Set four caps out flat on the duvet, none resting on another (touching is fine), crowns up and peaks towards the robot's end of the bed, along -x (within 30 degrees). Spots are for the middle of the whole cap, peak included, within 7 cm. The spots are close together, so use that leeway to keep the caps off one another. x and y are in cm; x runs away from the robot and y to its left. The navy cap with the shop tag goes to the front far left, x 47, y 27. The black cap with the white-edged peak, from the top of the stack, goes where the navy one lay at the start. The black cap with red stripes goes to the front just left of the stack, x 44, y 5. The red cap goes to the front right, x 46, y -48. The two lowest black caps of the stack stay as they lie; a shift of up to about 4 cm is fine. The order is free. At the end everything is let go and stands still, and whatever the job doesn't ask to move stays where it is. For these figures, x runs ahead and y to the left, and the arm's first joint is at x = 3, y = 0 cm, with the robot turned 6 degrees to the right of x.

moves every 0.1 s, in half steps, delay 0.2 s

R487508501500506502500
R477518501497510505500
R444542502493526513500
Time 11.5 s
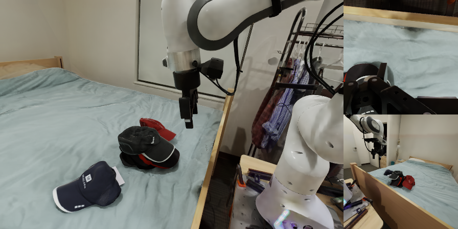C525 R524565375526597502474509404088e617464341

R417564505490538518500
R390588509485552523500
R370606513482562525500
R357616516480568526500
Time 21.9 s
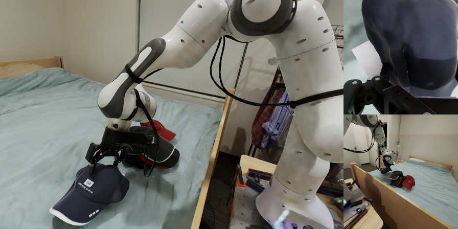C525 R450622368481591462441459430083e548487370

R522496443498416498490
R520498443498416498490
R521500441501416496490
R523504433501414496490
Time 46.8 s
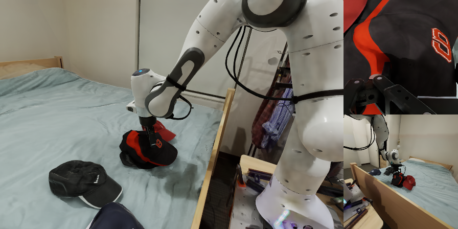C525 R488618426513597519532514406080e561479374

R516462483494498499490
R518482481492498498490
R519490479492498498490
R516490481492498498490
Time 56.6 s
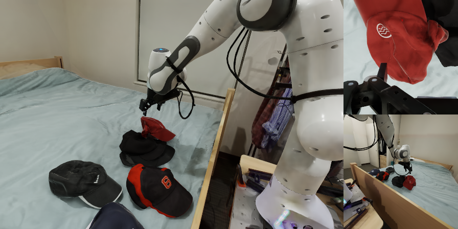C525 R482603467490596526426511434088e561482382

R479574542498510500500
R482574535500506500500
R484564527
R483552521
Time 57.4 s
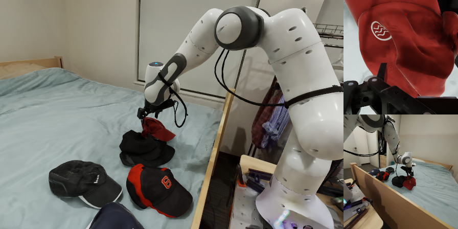C525 R479620475492596525423510437088e553493390

R492510509
R492506507
R493502505
R493500505
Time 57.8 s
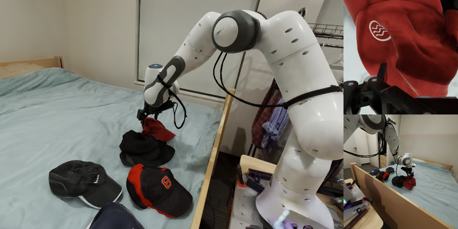C525 R478621476492596525423510437088e552495391

R493500503
R495502503
R498502502500502500460
R500502502500502500460
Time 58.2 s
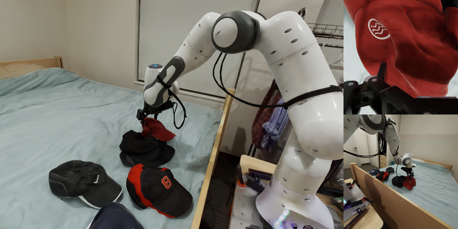C525 R478621476491596526423510437088e552495391

R500500500500500498460
R500500500500500498460
R502498500500500498460
R502500498500500498460
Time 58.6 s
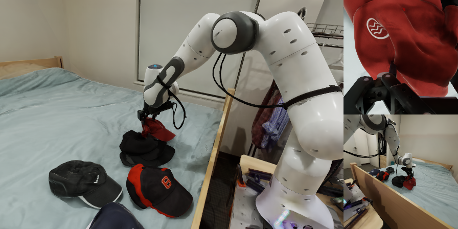C525 R477621477491596526422510438063e552496391

R502500498500500498460
R502500498500500498460
hold
hold
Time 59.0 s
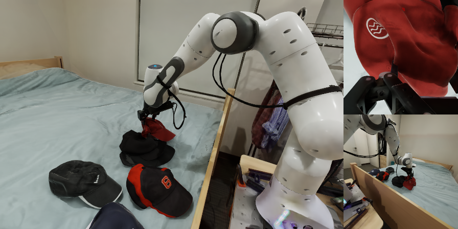C525 R477621477491596526422510438063e552496391

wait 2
R502488498
R502478500
R502454500
R504430501
R506426499
R509428498
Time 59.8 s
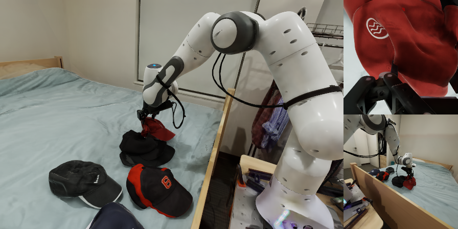C525 R476619477492596526422510438063e552495390

R510448494
R511466494
R512480492
R514486493
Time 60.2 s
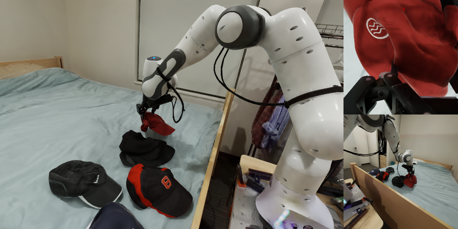C525 R476612477492596526422510438063e554492389

R512486492
R512486492
R512488492
R512488492
R510492494
R505496495
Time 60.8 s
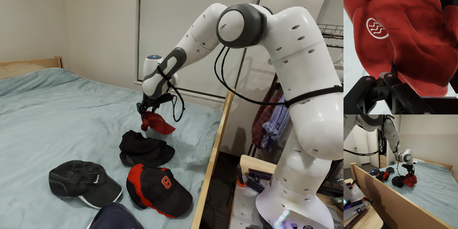C525 R477611477492596526422510438063e555491388

hold
hold
hold
R497502503
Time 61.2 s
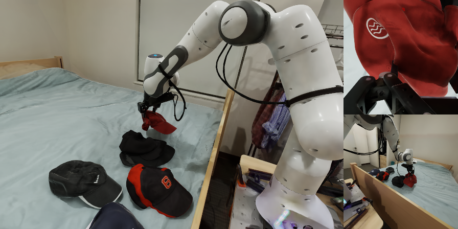C525 R478610476492596526422511438063e556490388

R497502503
R497502503
R497502503
R497502503
R497502503
R497502503
R509502506
R520502511504502501490
R555502520508504502490
R584502528512504503490
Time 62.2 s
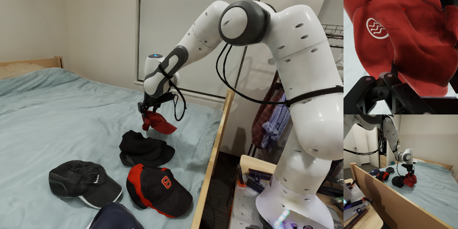C525 R479610477493596526422511438063e556489388

R620502534516506501490
R642498535518506502490
R652500533518508504490
R651502529518508504490
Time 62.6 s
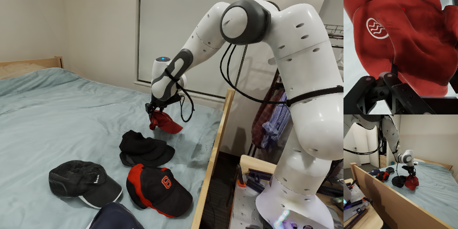C525 R493612485494594534421516441063e558488388

R634512523515508505490
R617520519515508507490
R581530511511506506490
R554538506509506506490
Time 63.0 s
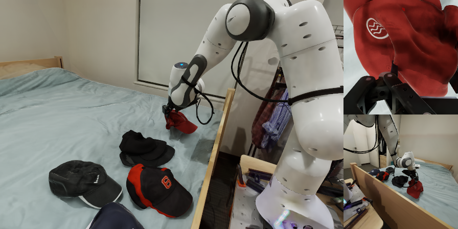C525 R515614492495591542420522445063e562485388

R522542501505504505490
R502546500503504505490
R492540500
R489532502
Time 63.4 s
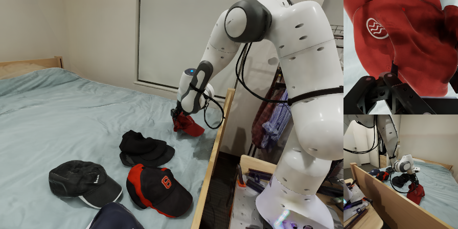C525 R523619492495589545419522446063e562486390

R489520506
R488512508503502505490
R488506508503502505490
R488504508503502505490
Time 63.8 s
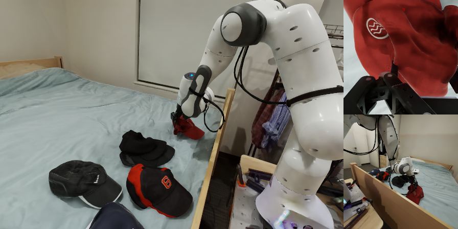C525 R524622491495590544419522446063e560488391

R490506508503502505526
R490506508503502505526
R492506507502502502526
R495506505502502502519
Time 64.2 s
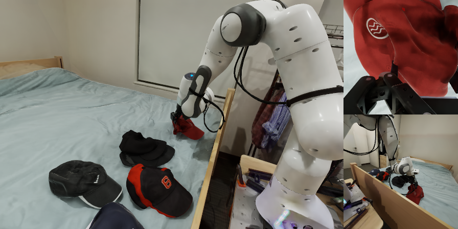C525 R523622492494589545418522447069e560488391

R497504505500502500510
R500504502
hold
hold
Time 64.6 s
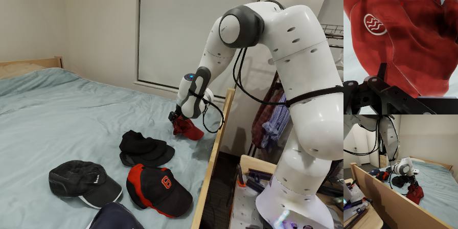C525 R522623492494589546417521448088e560489391

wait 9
R501490494
R502482492
R502460482
R502440470
R505410460
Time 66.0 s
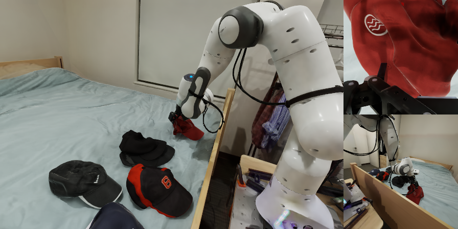C525 R522622493495589546418522448088e560488390

R507388448
R511378451
R512376454
R513402460
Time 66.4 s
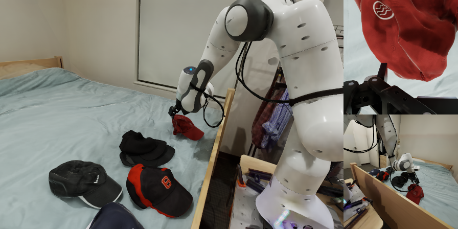C525 R522609491496588547418524448088e564482385

R512426464
R509460469
R506484473
R505498477
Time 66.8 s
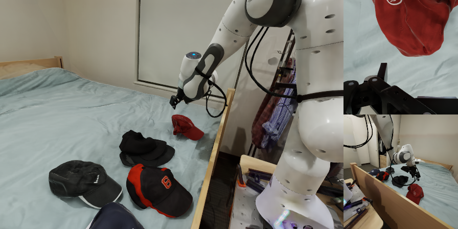C525 R522596489495588547417523449088e571475379

R503502478
R502500480
R501496484
R502492490
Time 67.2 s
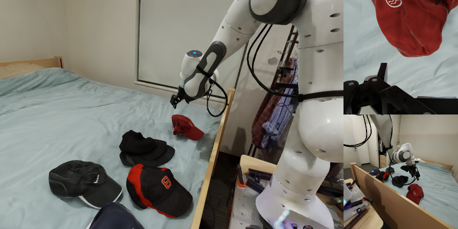C525 R523596487495589546417522449088e572474378

R501492494
R502496498
hold
hold
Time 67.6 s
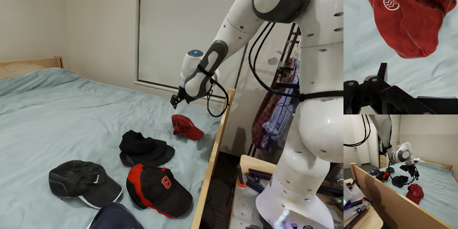C525 R523595486495589545417521448088e573473377

R497502503
R497502503
R497502503
R497502503
R497502503
R497502503
R497502503
R497502503
R497502503
R497502503
R497502503
R497502503
R497502503
R497502503
R497502503
R497502503
hold
